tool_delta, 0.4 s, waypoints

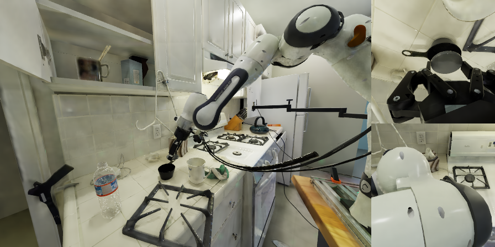R -79 263 595, -43 90 7, -20 -1 -98, 65. Camera 376, 0 15 99, 100 3 0

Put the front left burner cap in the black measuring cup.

R487504521501496499459
